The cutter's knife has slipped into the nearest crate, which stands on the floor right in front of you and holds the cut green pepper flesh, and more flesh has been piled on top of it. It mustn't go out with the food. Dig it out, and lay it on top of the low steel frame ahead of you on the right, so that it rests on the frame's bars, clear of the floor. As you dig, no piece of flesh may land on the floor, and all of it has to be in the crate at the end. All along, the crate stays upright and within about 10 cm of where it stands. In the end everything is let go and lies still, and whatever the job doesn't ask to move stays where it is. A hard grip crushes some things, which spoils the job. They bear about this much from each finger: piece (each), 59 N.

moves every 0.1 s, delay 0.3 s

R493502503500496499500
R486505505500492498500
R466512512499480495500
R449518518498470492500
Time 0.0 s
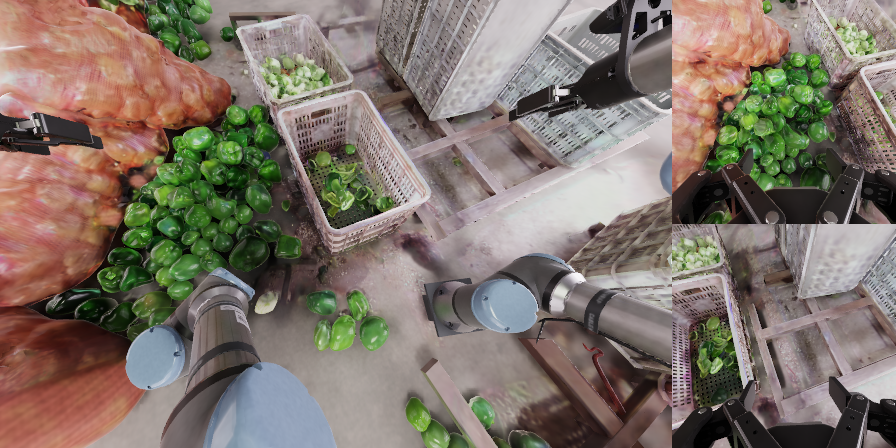C569 R608587344496589546599498512087 L387586317495587548599498514087

R434524523498461490492
R424527527498455489492
R418529528498452488489
R415530529498450487489
R413530530498449487491
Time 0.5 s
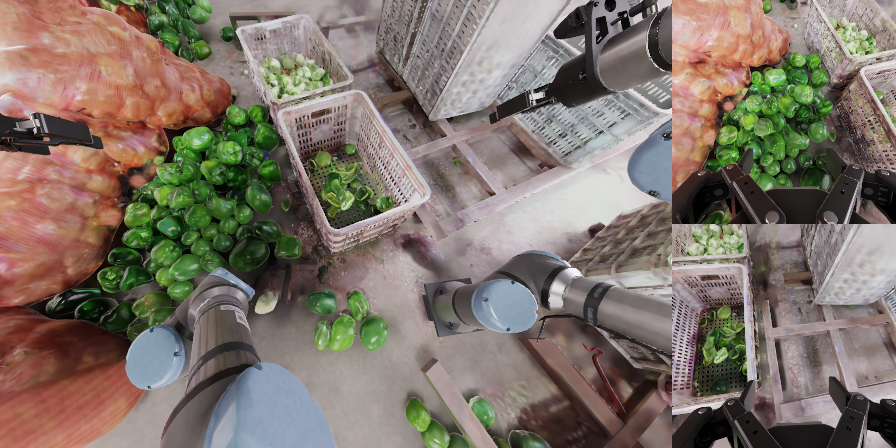C569 R592592350489590542590491543084 L387586317495587548599498514087

R412530530498448487493
R412531530498448487492
R412531530498448487492
R413533530498447487491
R414534529498446487493
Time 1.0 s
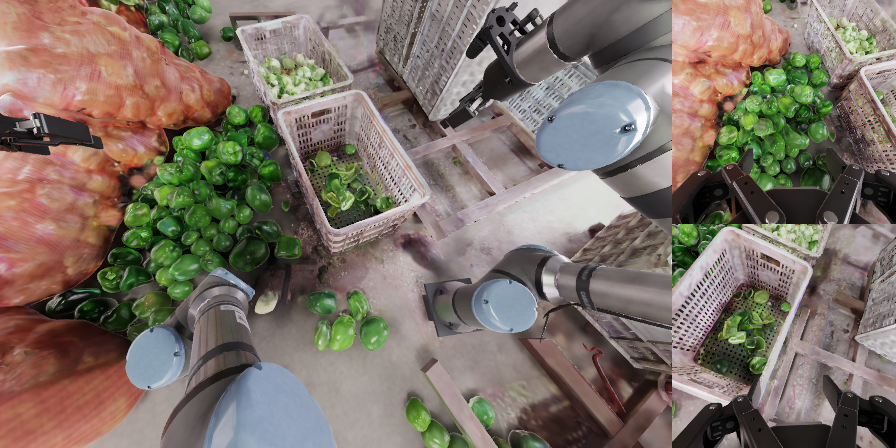C569 R567601359482593532554482582073 L387586317495587548599498514087

R419538528497445487491
R423541526497444486492
R430547524497444486490
R436551522497445486492
R443561519498448487487
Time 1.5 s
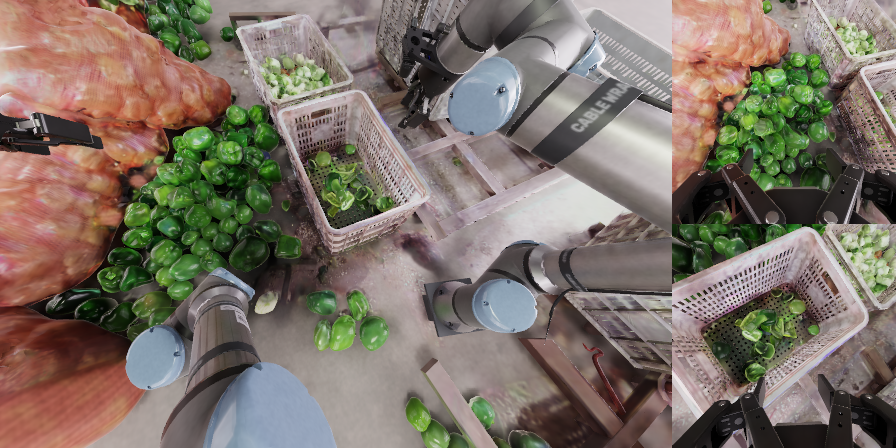C569 R542612368481596519498481598063 L387586317495587548599498514087

R449570517498451488488
R461580513498453489485
R471587509498455489486
R482592506498456489485
R490595503498457489487
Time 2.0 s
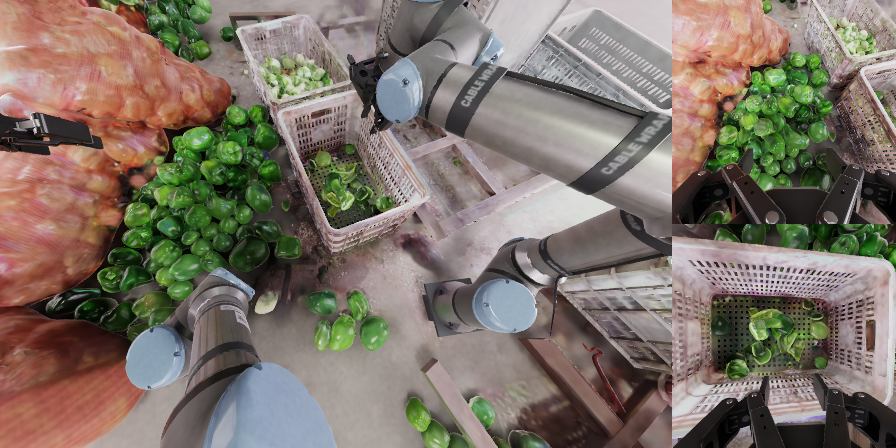C569 R526628373487599508450486586051 L387586317495587548599498514087

R496590501498461490487
R499584500498464491489
R500568499498471493492
R501554499499477494493
R501537499499485496500
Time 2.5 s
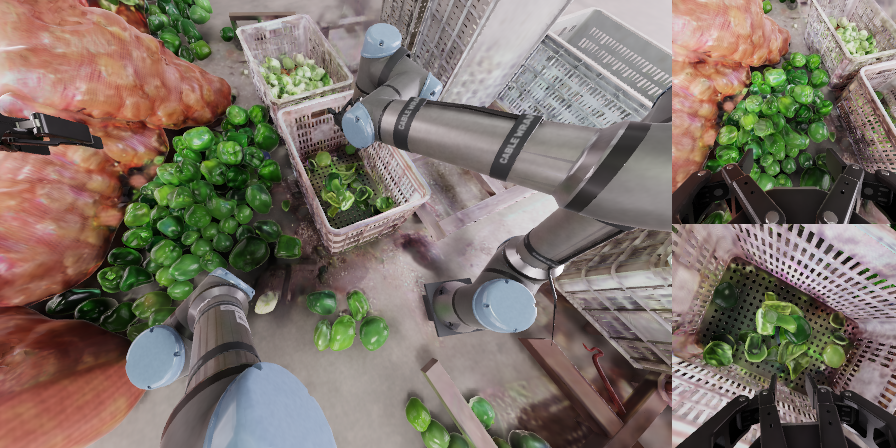C569 R522657375496600502415496553034 L387586317495587548599498514087

R501524499500491497500
R500514500500495498500
R500508500
R500504500
R500503500
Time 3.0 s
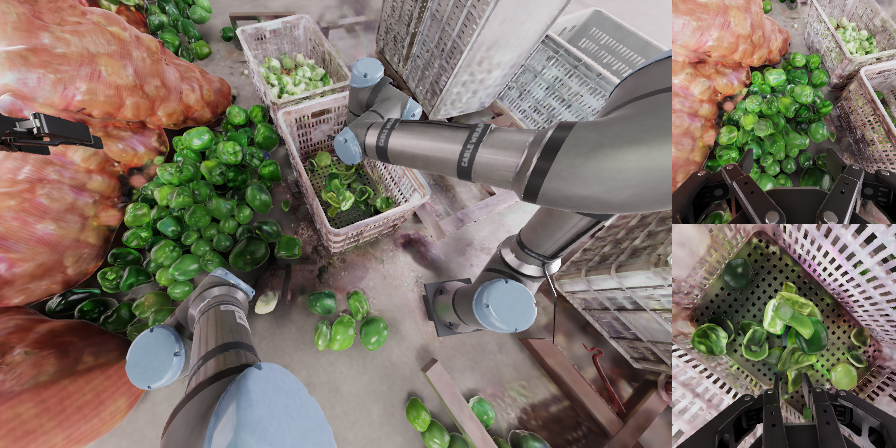C569 R522667375500600500408500539029 L387586317495587548599498514087

hold
hold
hold
hold
hold
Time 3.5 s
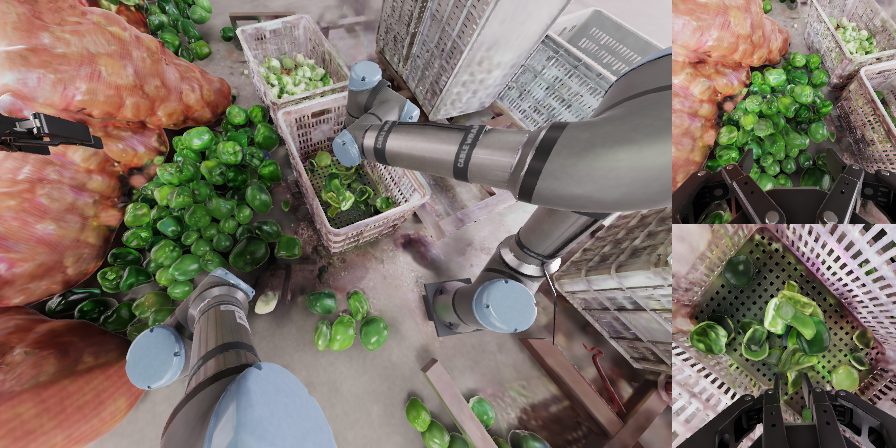C569 R522669375500600500408500538029 L387586317495587548599498514087

hold
R501509496500500501492
R501519493500501501492
R502539487500501501476
R503556482500502500476
R503565482500502500476
R503570484499501500478
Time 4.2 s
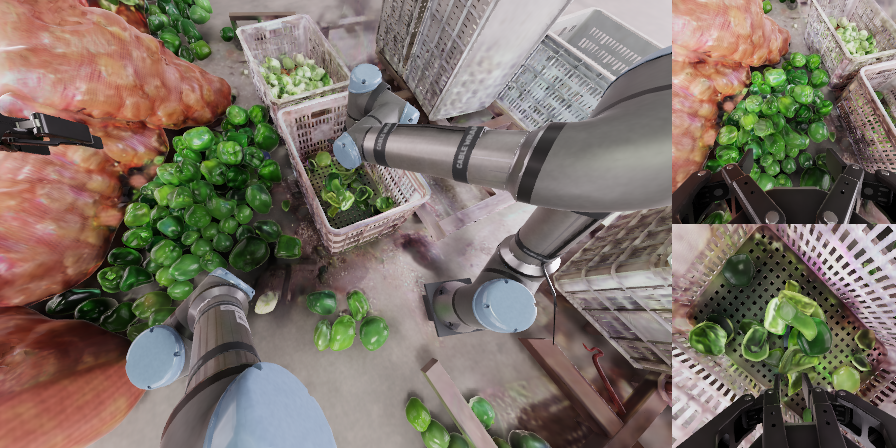C569 R522671374500600501408500538024 L387586317495587548599498514087

R502570489500501500489
R502569493500501500494
R501563496
R500557498
R500550499
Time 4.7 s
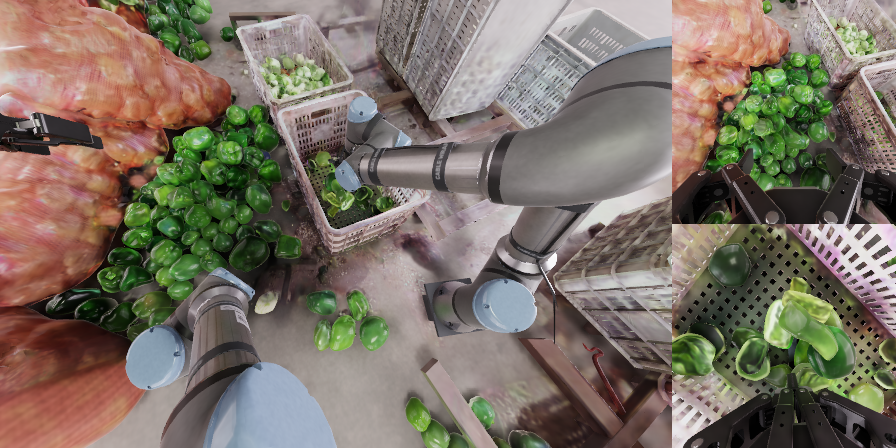C569 R523693369500600500408500540000 L387586317495587548599498514087

R500544499
R499535500500500500514
R498528501500500500507
R496519502500500500523
R494513502500500500523
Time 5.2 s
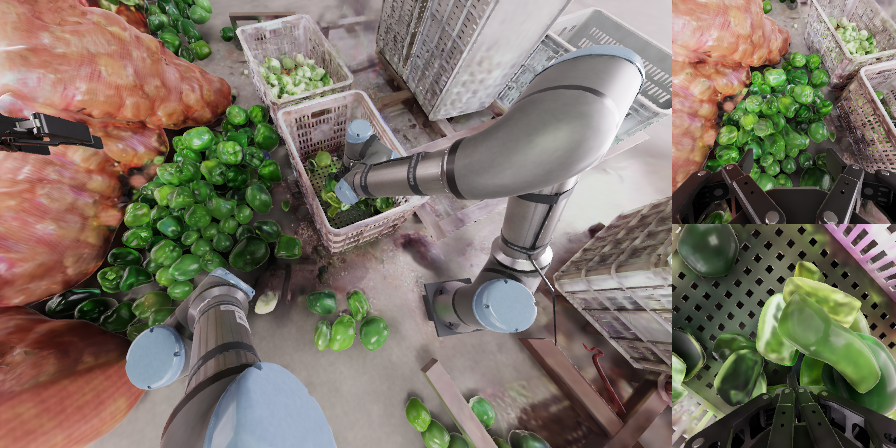C569 R523707369500600500408500540000 L387586317495587548599498514087

R493508503500500500528
R492505503500500500529
R492505504500500500528
R493505504500500500523
R495506505
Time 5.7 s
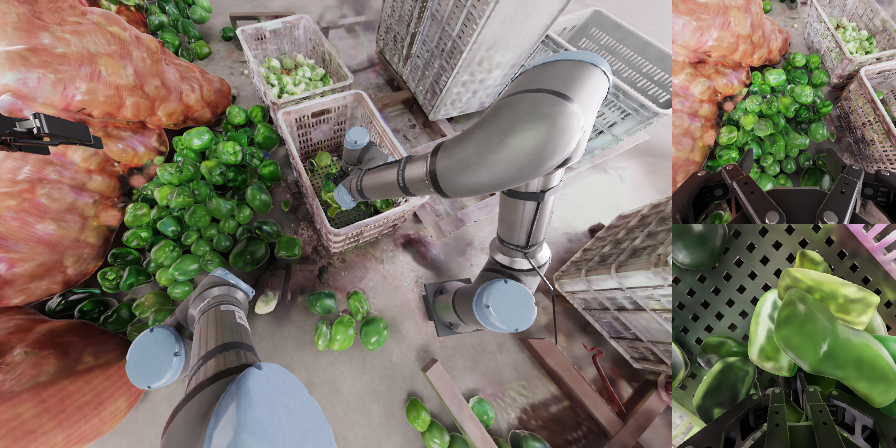C569 R522712369500600500408500540028 L387586317495587548599498514087

R498506506500500500496
R502505512500500500490
R505504518500500500488
R509503524500500500487
R511502527
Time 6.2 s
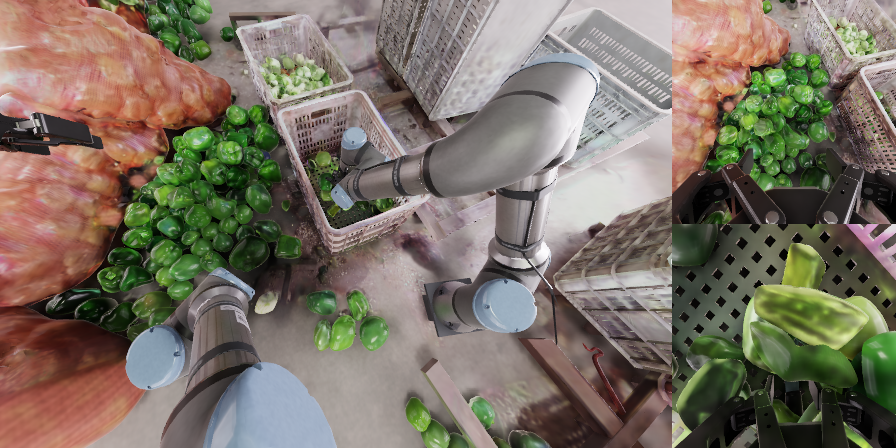C569 R521714371500600500408500540042 L387586317495587548599498514087

R510501525
R509501523
R507501516
R504500511
R503500506
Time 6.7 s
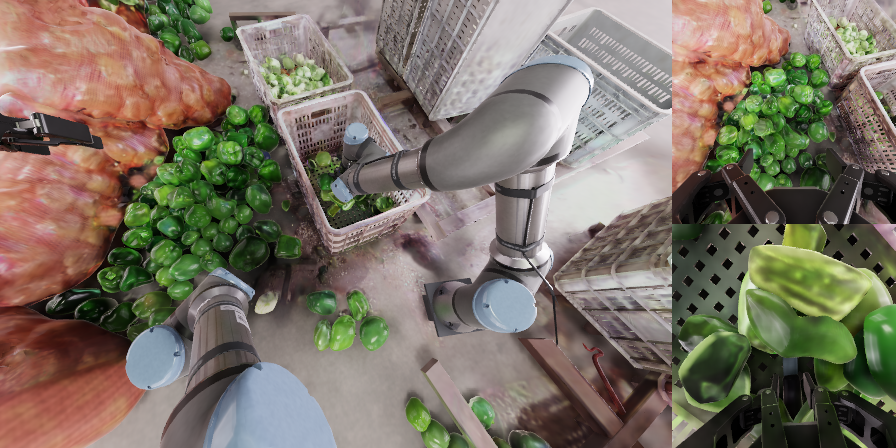C569 R523715377500600500408500540033 L387586317495587548599498514087

R501500504
R501500502
hold
hold
hold
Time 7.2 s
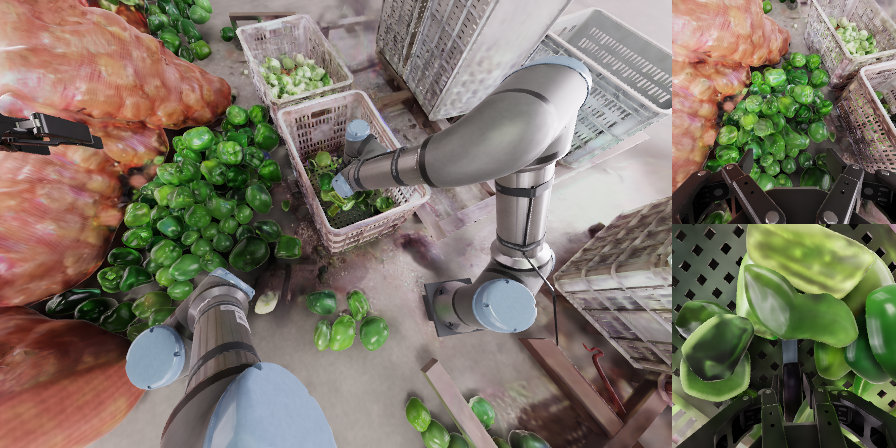C569 R524715380500600500408500540033 L387586317495587548599498514087

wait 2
R500500500500500500466
R500499500500500500466
R500499500500500500466
hold
R500500500500500500478
R500500500500500500478
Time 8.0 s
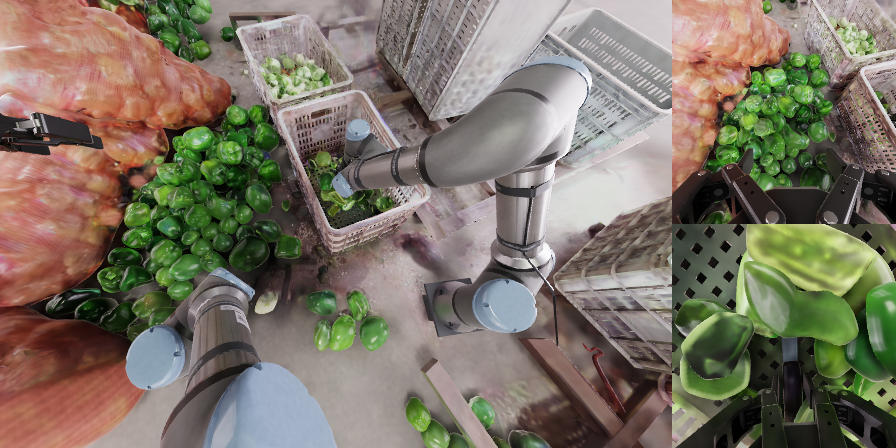C569 R524715380500600500408500540022 L387586317495587548599498514087

R500492502503500499478
R501484504505500498490
R502468507515500494490
R502454509523500491490
R503444511530500488490
R504437512535500486490
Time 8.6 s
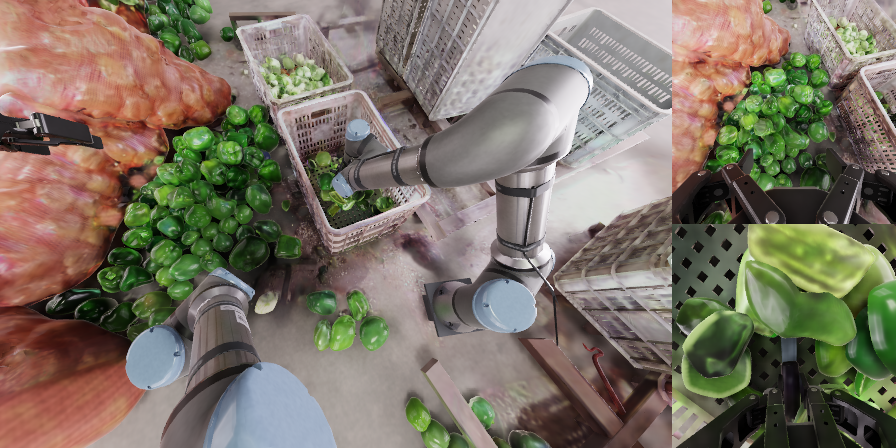C569 R525712381503600505408501540022 L387586317495587548599498514087

R504435513537500486490
R504434514539500485490
R504439513537500486490
R503444512535500487490
R502455509527500490490
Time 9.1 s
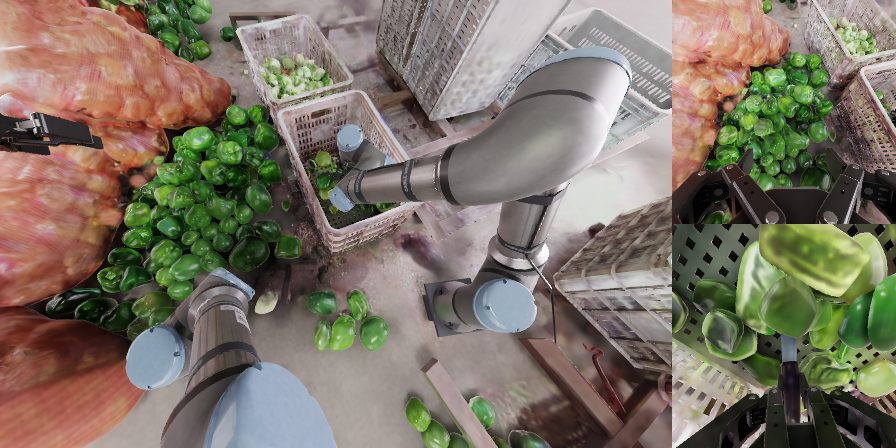C569 R526697384516592535408501540022 L387586317495587548599498514087

R501466506521500493490
R500477504513500496490
R500486502508500498490
R500492501504500499490
R500495500
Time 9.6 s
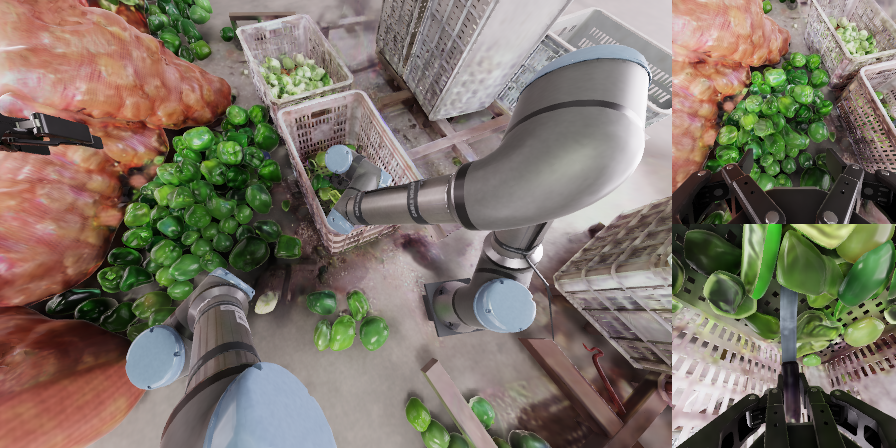C569 R528683387526576560408500540022 L387586317495587548599498514087

R499497500
R499497500
R499498500
hold
hold
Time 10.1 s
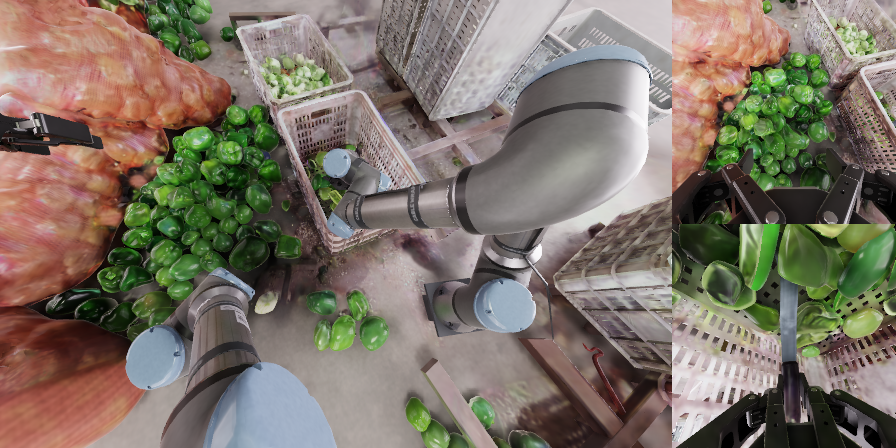C569 R528681388527573562408500540022 L387586317495587548599498514087

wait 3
R501491502
R502481505
R504465509
R505453512
R504443510494500503490
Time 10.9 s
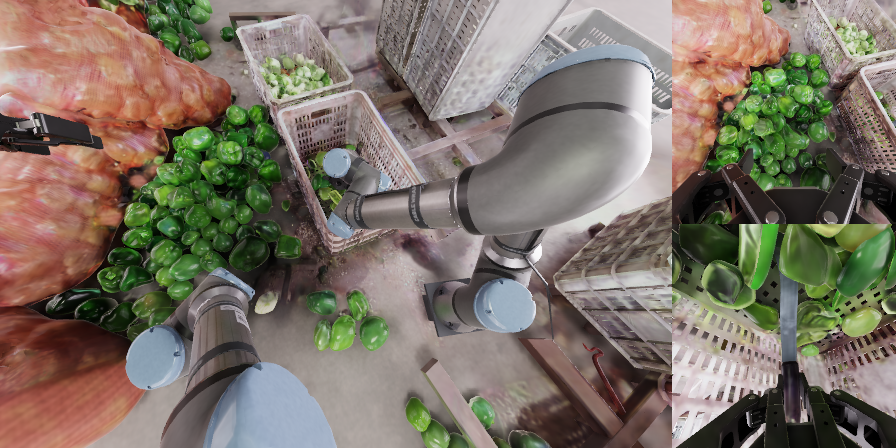C569 R528680388527573563408500540022 L387586317495587548599498514087

R504437507488500505490
R501433501478501510490
R500430495470501513490
R499429491464502516490
R500428488460502518490
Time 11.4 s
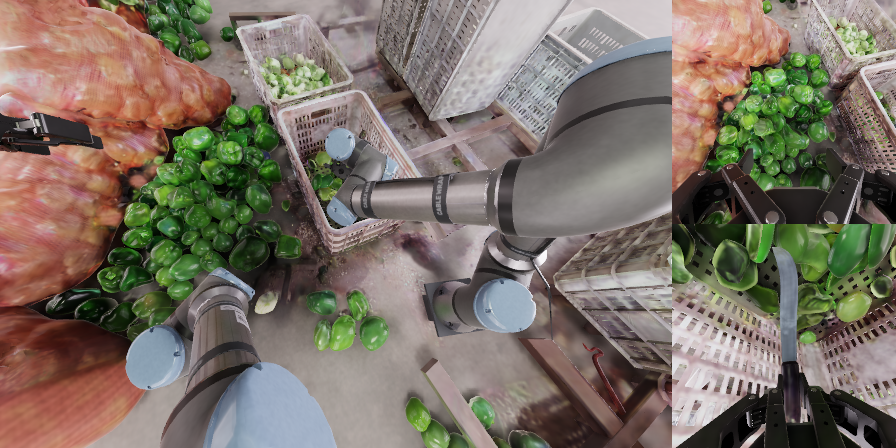C569 R528665390525577558408500540022 L387586317495587548599498514087

R505432489458502519490
R510436491457502520490
R526443498466507517490
R541449505475511513490
R559465514484514508490
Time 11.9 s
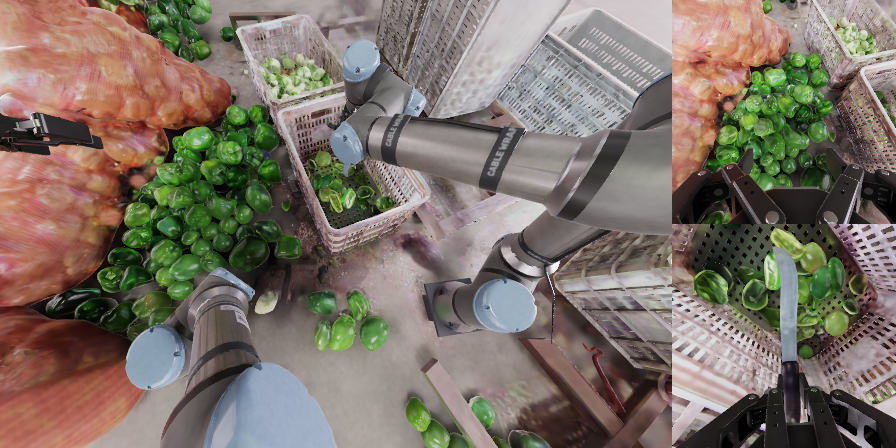C569 R529645388511597522409500542022 L387586317495587548599498514087

R572477521491517505490
R582488526495517503490
R587493528498518502490
R590496530499518501490
R591498530500518500490
